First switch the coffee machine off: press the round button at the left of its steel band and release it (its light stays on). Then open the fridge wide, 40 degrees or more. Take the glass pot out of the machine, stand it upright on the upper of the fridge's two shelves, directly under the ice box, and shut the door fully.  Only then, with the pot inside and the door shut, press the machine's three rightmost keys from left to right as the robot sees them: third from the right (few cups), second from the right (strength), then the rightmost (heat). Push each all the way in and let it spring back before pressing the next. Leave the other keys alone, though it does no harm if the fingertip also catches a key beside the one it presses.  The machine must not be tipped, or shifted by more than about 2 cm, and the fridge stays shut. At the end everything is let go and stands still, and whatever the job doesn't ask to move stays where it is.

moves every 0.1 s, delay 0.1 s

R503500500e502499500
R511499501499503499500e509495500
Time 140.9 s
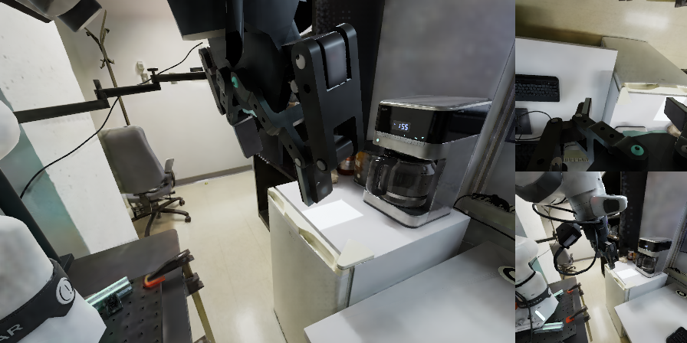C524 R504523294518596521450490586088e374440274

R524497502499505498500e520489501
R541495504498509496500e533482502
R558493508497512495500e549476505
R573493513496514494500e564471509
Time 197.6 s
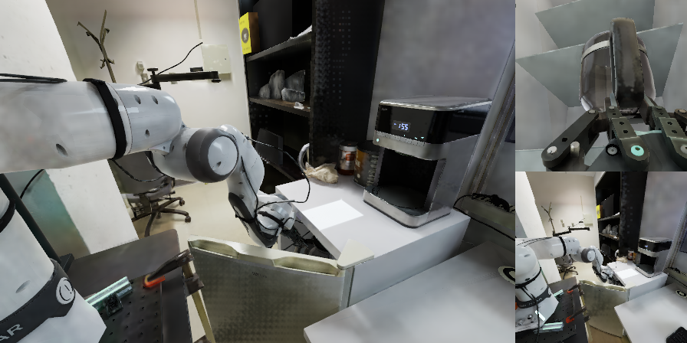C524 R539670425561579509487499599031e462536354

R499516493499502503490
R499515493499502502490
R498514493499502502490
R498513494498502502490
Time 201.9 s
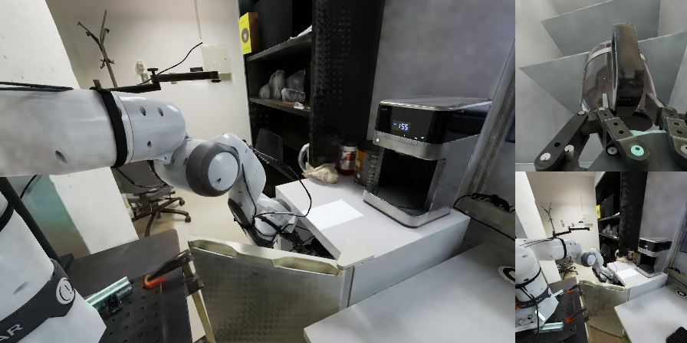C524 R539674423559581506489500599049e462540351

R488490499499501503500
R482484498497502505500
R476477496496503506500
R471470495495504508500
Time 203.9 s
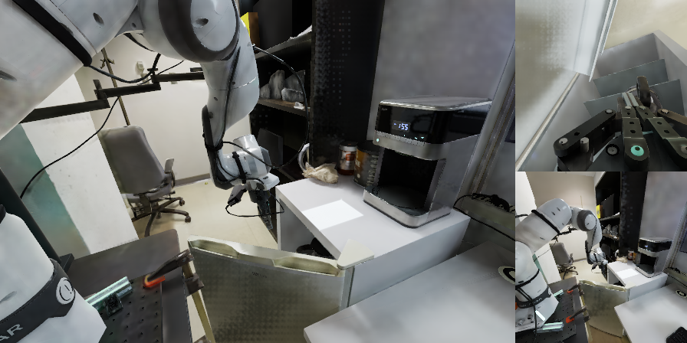C524 R502630405519597485501515599001e469477345

R481457447495494507500
R481461452495494506500
R481465456496493505500
R481467456496493505500
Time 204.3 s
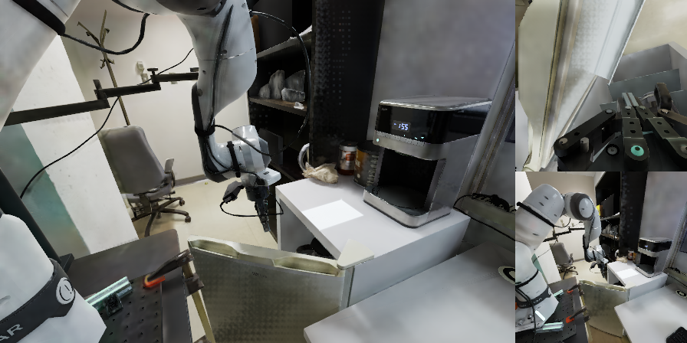C524 R499621390515597480496521598001e468465337

R482468453495492504500
R484468451495491503500
R484469451495491502500
R485473449495489502500
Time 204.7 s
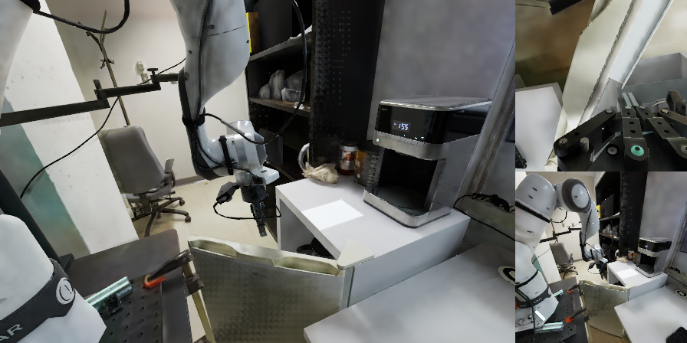C524 R496615378514596476490525596001e465457331

R487476448495488501500
R488480449496487501500
R489491450497486502500
R489501452499485503500
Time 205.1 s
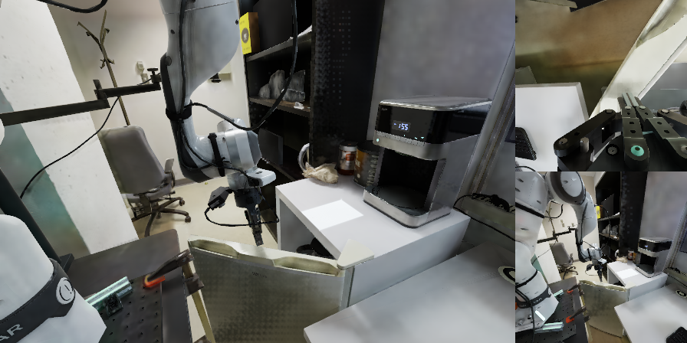C524 R494611364516595472481531593001e462450326

R491505461500487504500
R492516471504487506500e506503496
R493525480507487507500e514512499
R494530488510487508500
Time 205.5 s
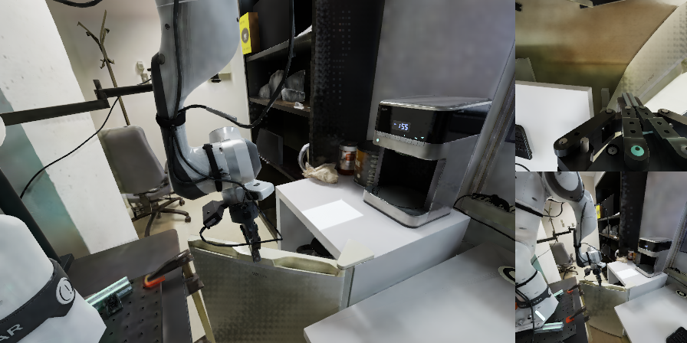C524 R492614352517595474469530590001e463450323

R494534494512489508500
R496525506510492507500
R501516517507495504500
R505508530505495503500
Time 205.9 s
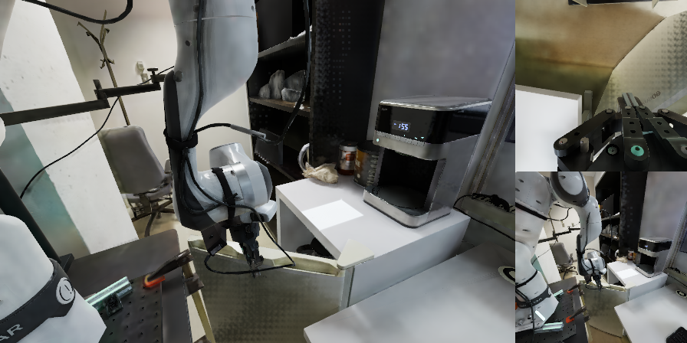C524 R491622349513598484459519589001e468454324

R506503538505494501500
R507501545505493502500
R508500548505492502500
R513500552505492502500
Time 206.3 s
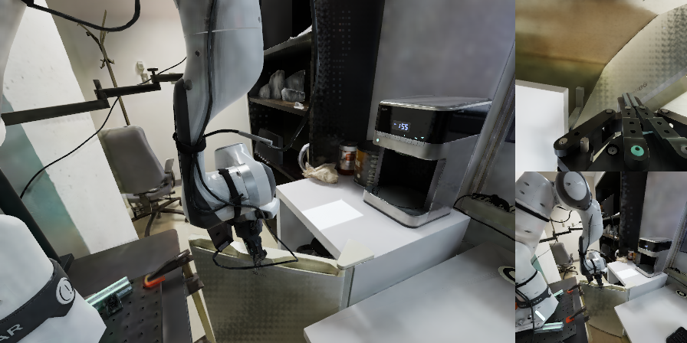C524 R493623357512599488455516588001e470457325

R516500555506492502500
R520501554506492502500
R523502551505492502500
R527502546505492503500
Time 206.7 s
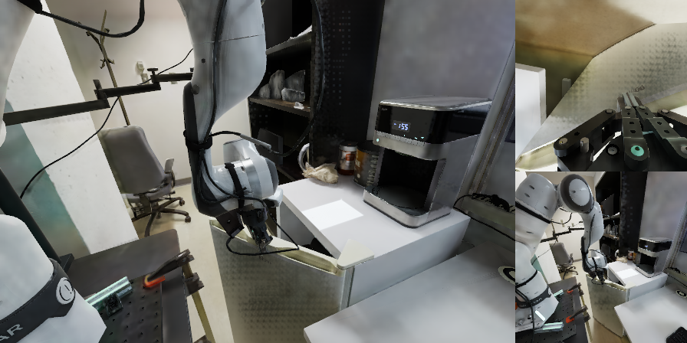C524 R497623370512599494450511586001e471460327

R529502543504492503500
R531502540504492503500e517520496
R532502538504492503500e517521496
R532502534504492502500
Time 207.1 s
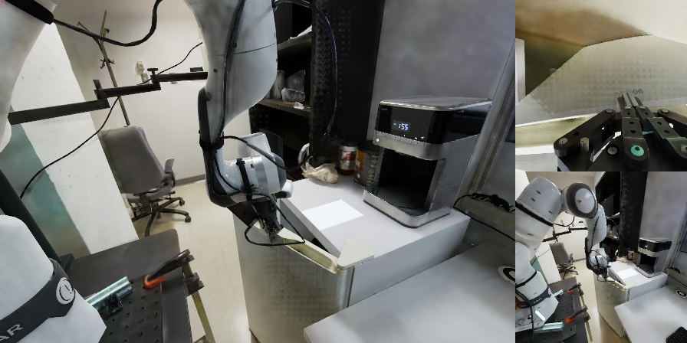C524 R504623382511599499444507583001e475464326

R530502531504493502500
R522502522503495502500
R519502519502496503500
R517501516501496503500
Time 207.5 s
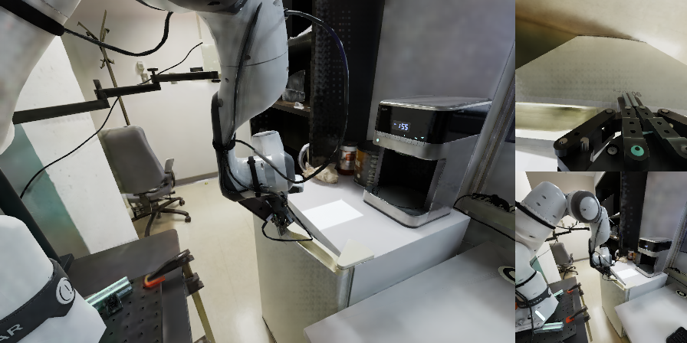C524 R512623389510599503440504580001e478468325

R515500515501496503500
R514500513501496502500
R512500512502496502500
R511500511501497502500
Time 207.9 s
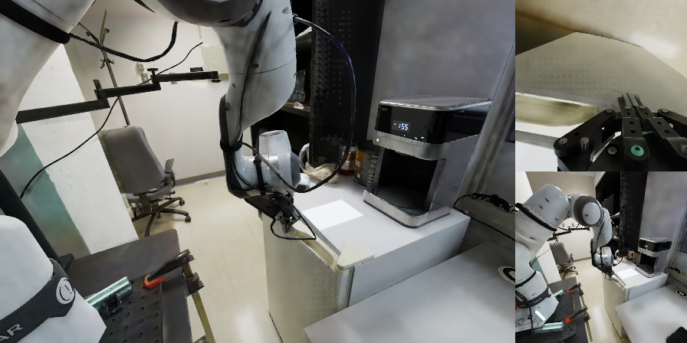C524 R516624392509599505438502578001e481471324

R510499510501497502500
R510499509501497502500
R510498509501497502500
R509498508501497502500
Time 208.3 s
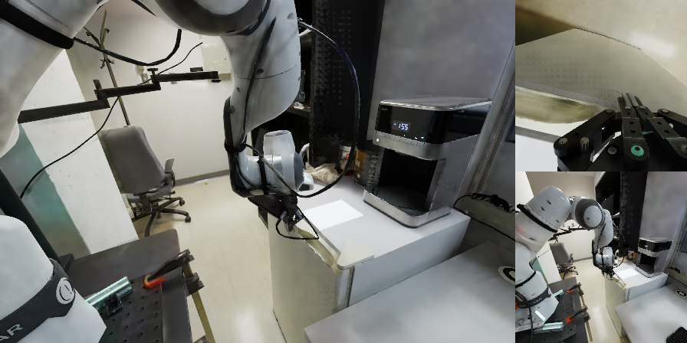C524 R519624394509599506436501577001e482473323

R507498507501498502500
R506497506
R506496505
R506496505
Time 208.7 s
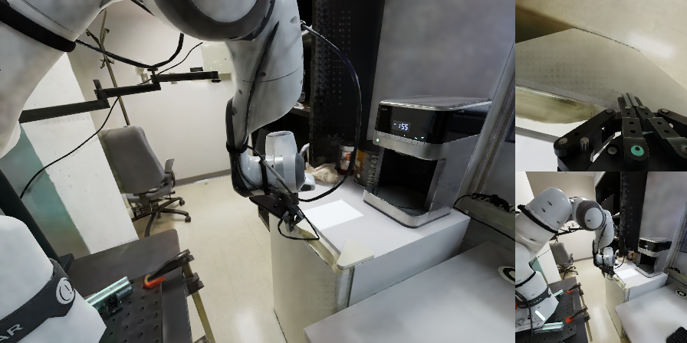C524 R519624394508599506436501577001e483474323

R506496505
R506496505
R506496505
R506496505
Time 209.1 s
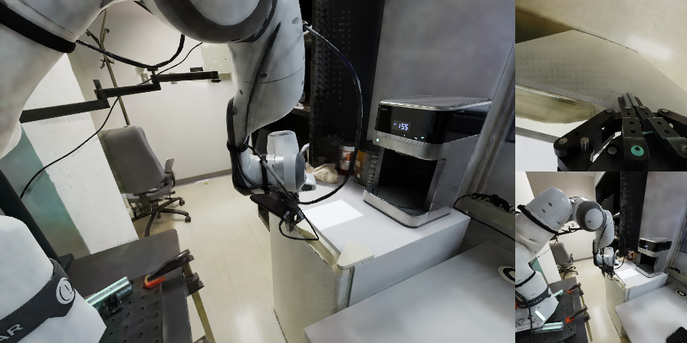C524 R519624394506600506435500576001e483475322

R506496505
R506496505
R506496505
R499494502
R491492500
R486477498
R480462495
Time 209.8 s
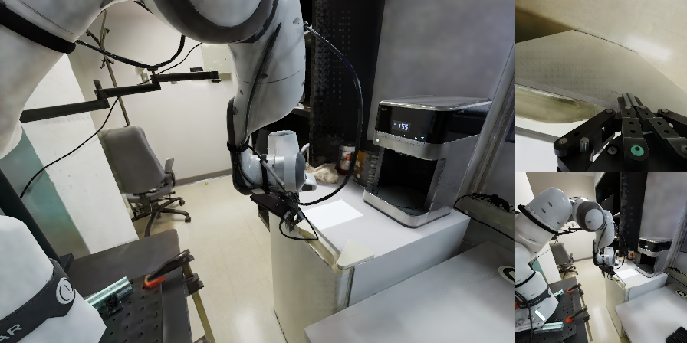C524 R519624395506600506435499576001e483474321

R480442492
R482427488
R485425484
R487429481497500499500
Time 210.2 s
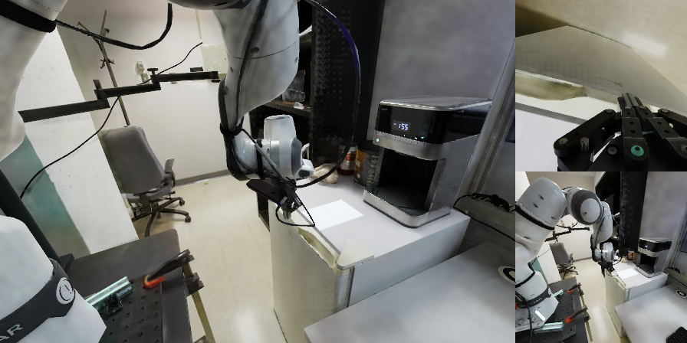C524 R518611398507599510435497576001e480466318

R487452480496499499500
R486474481496499500500
R485491483497499501500
R485499486e489489501
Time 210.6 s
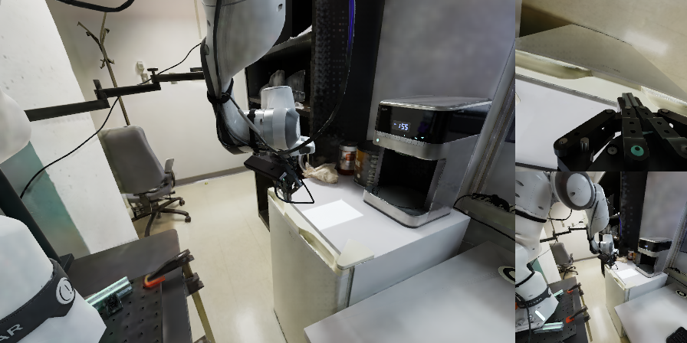C524 R518596397508599509435499576001e474456313

R487501488e491491502
R489500489
R493498491
R496497494
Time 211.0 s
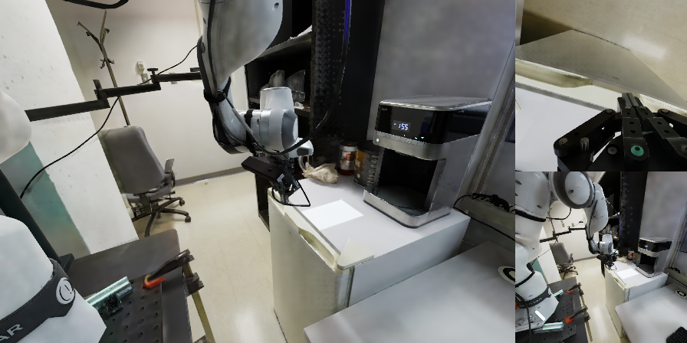C524 R515597394506600507435498576001e473454313

R499497498
R500498501
R500499503
R500501503
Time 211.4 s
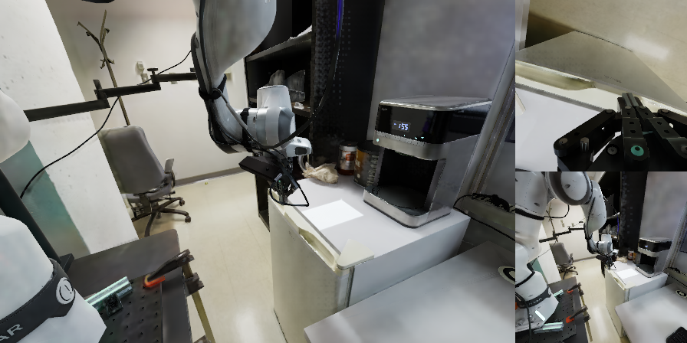C524 R514595393507600507435499576001e471453313

R501502502
R501502501
R501502501
R500502501
R500502502
R500502502
R500502502
R500502502
R500502502
R500502502
R501501502
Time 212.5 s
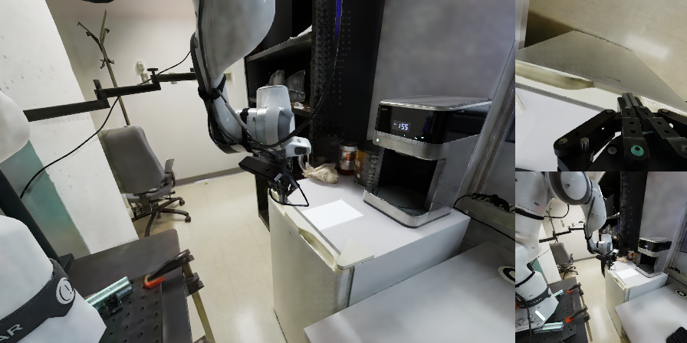C524 R514596393507600507435499576001e471452313

hold
R502500501
hold
R503499502501501500500e500500502
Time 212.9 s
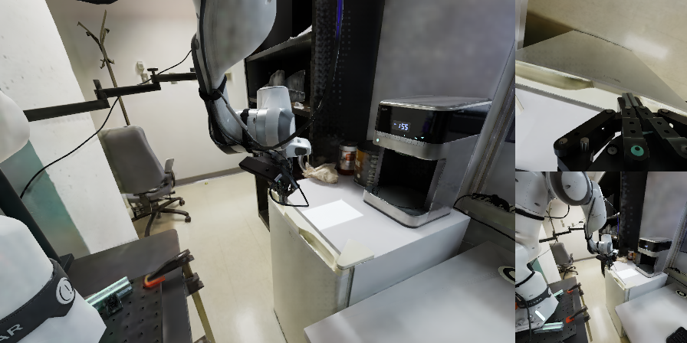C524 R514596393507600507435499576001e471453313

R510498506503505499500e500501504
R521496511508510499500e499502507
R537493516512515498500e499503511
R554488518516520496500e499505516
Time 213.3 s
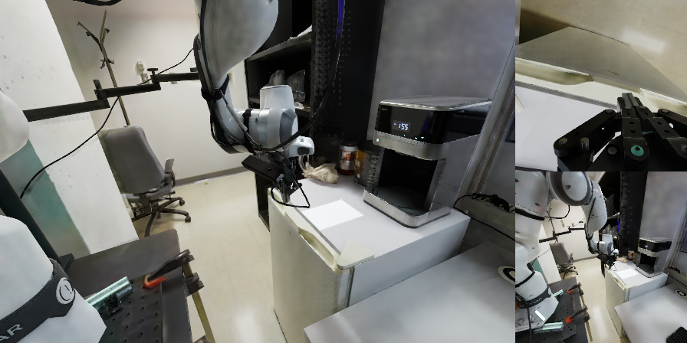C524 R518595396507599512439495579001e471453314

R572480518519523492500e498506519
R588471514521526488500e497506521
R600460506522527483500e496506522
R607449497522528479500e496506522
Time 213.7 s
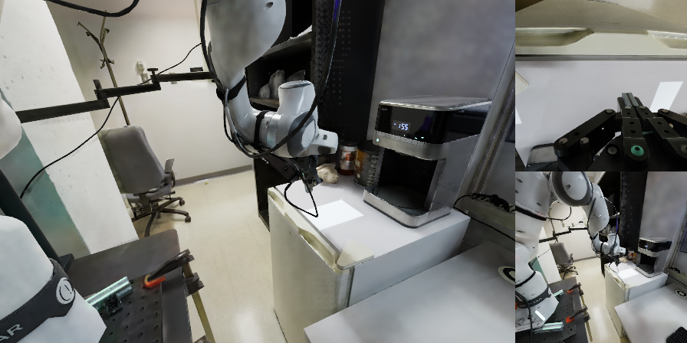C524 R540588400520593529460481590001e471454318

R608440487520528477500e495506522
R602433478519527475500e494506521
R591430473516524475500e494505520
R575433472513521477500e494505518
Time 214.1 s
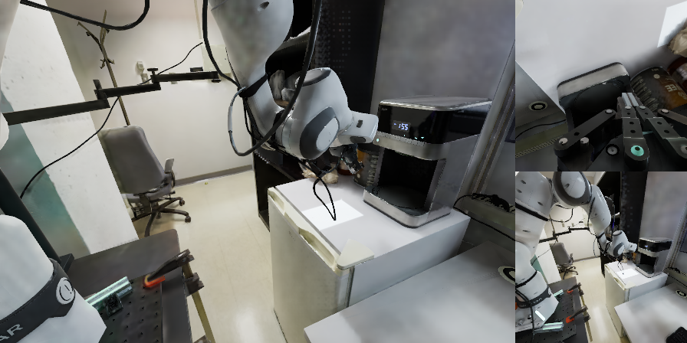C524 R573569395552577538481467593001e469456323

R557444476510516481500e495504515
R537460484506511486500e497504511
R520479492503506492500e499504508
R508492498501502496500
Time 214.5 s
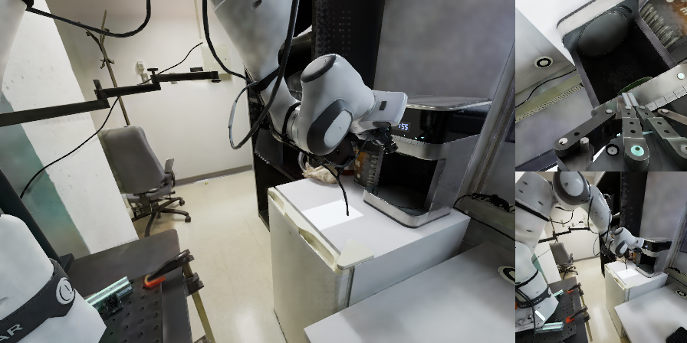C524 R590552387571561535490460591001e468456327

R503499501
hold
hold
hold
